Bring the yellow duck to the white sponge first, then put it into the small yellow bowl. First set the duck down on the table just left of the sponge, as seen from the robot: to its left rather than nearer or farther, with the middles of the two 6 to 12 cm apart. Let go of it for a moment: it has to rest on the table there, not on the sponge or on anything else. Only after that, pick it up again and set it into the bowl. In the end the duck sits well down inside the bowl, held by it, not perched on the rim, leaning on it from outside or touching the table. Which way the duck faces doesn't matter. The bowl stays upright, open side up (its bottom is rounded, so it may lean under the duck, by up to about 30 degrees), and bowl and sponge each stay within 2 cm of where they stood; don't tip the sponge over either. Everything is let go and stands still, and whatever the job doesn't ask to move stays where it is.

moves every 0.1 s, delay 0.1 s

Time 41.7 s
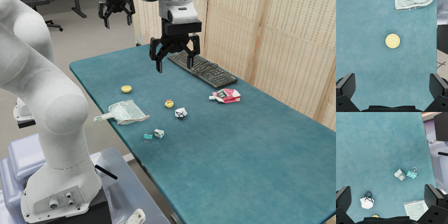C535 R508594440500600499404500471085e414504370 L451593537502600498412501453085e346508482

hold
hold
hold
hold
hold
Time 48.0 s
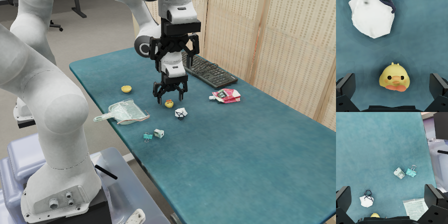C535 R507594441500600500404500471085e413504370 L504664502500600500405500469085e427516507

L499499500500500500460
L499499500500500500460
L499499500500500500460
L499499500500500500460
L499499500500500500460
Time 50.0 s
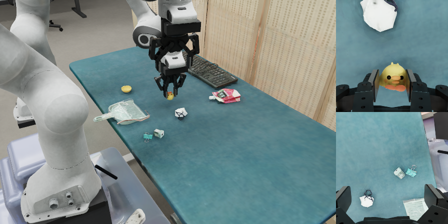C535 R507594441500600500404500471085e413504370 L505654504501600502405501468031e420511505

L454481522498502502490
L452489523498502501490
L451495522497502501490
L465497514
L467498515
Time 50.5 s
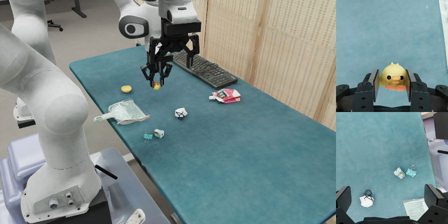C535 R507594441500600500404500471085e414504370 L488647513499600502405500468030e406504504

L468498517
L463499521
L472498517
L469498519
L468497520
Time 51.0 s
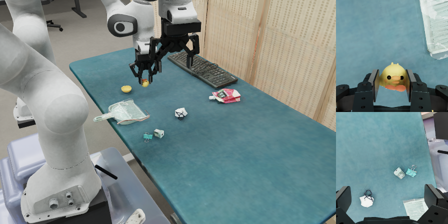C535 R507594441500600500404500471085e414504370 L476647520499600501405499469030e398502503

L463497523
L471497518
L470499519
L471500518
L471502518
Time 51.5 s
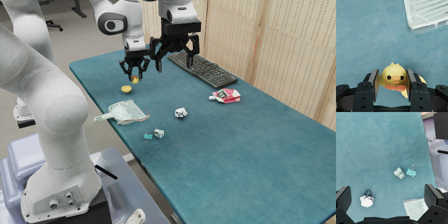C535 R507594441500600500404500471085e414504370 L465647527499600501405499469030e391500502

L472502517
L481501512
L487504509
L492507507
L494509506
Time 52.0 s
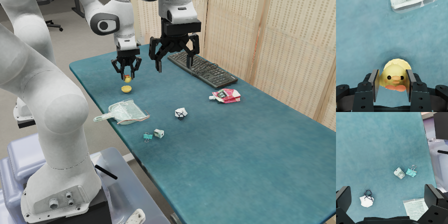C535 R507594441500600500404500471085e414504370 L456649531499600501405499469030e387500501

L495511506
L496512506
L496513507
L497514507
L497515508
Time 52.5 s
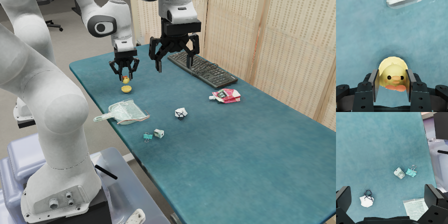C535 R507594441500600500404500471085e414504370 L454651532500600501405500469030e387500502

L498513507
L499511506
L500509505
L501508505
L501507505
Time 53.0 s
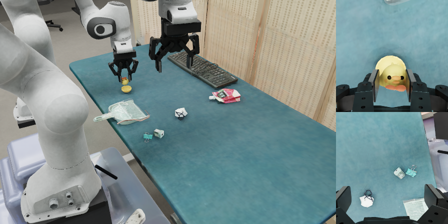C535 R507594441500600500404500471085e414504370 L453653533500600501405500469030e389500503

L501506504
L502505503
L503503502
L504500501
L504499501
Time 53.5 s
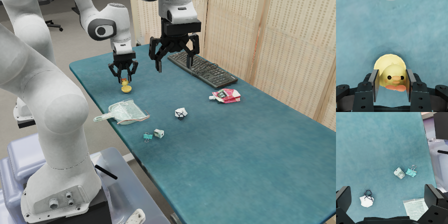C535 R507594441500600500404500471085e414504370 L452655534500600500405500470030e391501505

L502498500
hold
hold
L499499499
L499499499
L499499499
L499499499
L499499499
L499499499
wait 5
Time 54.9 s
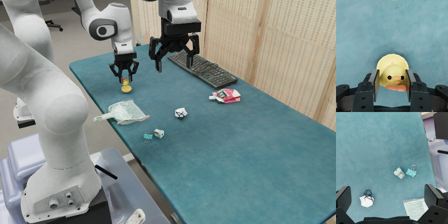C535 R507594441500600500404500471085e414504370 L453655534500600499405500470030e392501505

L500504500
L500509501
L501509501
L501513501
L501515501
L502517502
L502516502
L503516502
L503516503
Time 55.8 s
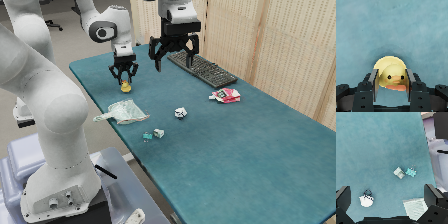C535 R507594441500600500404500471085e414504370 L452657533499600499405499470030e395502507

L504513503
L504511503
L504508503
L504507504
L504506504
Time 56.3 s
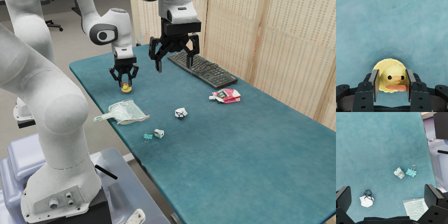C535 R507594441500600500404500471085e414504370 L452660533499600499405499469030e398502508

L503506503
L502506503
L501505502
L501503502
hold
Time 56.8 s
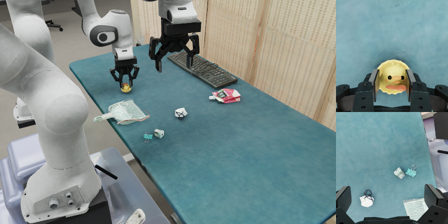C535 R507594441500600500404500471085e414504370 L453661534500600499405500470030e400503509

hold
hold
L499498500
L499498499
L499498499
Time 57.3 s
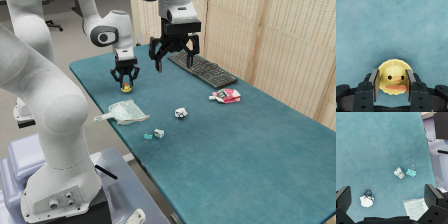C535 R507594441500600500404500471085e414504370 L453661534500600499405500470030e401503510

L499498499
L499498499
L499498499
L499498499
L499498499501500500521
L499498499501500500521
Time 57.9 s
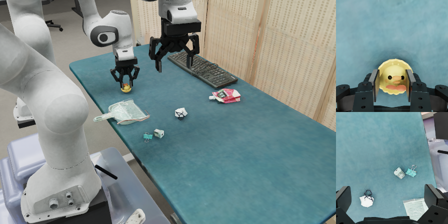C535 R507594441500600500404500471085e414504370 L453661534500600499405500470030e401503510

L499498499500500500521
L499498500500500500516
L499498500
L499499500
L498499500
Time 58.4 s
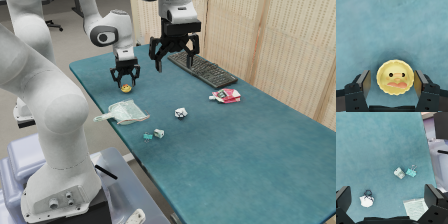C535 R507594441500600500404500471085e414504370 L454661534500600500405500469051e401503510

L498500499
L498500499
hold
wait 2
L500493500500500500509
L500487500500500500509
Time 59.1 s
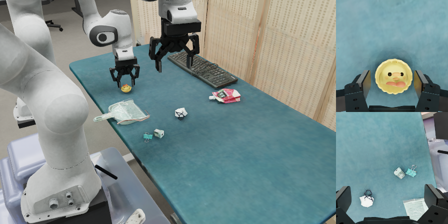C535 R507594441500600500404500471085e414504370 L453661534500600500405500469051e399503509

L500477499500500500517
L500468499500500500509
L500456499500500500517
L500448498500501499509
L500448497500501499517
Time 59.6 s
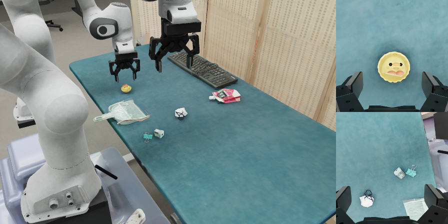C535 R507594441500600500404500471085e414504370 L453652535498600500405498468072e390501504

L501452496500501498509
L500469495500501498508
L500484495
L499496495
L500502496
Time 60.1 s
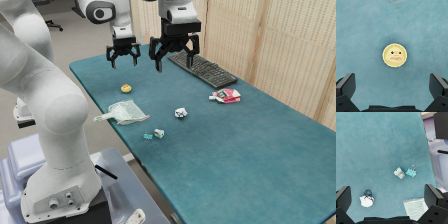C535 R507594441500600500404500471085e414504370 L453638535500600502405501469085e373500495

L501503496
L502503497
L502502498
L502502499
L502502500
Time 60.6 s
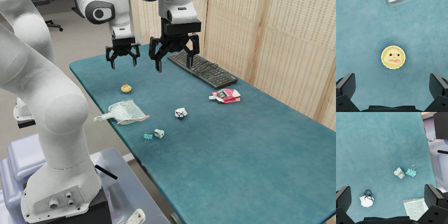C535 R507594441500600500404500471085e414504370 L453638534500600501405501469085e373500495

L501502500
L501502501
L501502501
L501502501
L502501501
L502500501
L503499501
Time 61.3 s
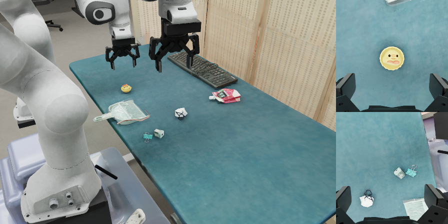C535 R507594441500600500404500471085e414504370 L452639534500600500405500469085e373500495

L503499501
L502499501
hold
hold
hold
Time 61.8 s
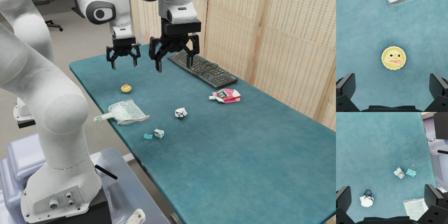C535 R507594441500600500404500471085e414504370 L453638534500600500405500469085e374500495

hold
hold
hold
hold
hold
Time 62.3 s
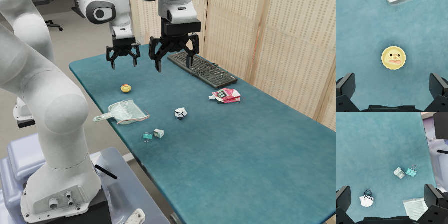C535 R507594441500600500404500471085e414504370 L453638534500600500405500469085e374500495

hold
hold
hold
hold
hold
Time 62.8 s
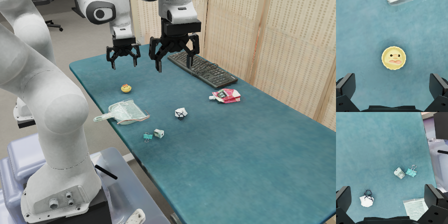C535 R507594441500600500404500471085e414504370 L453638534500600500405500469085e374500495

done
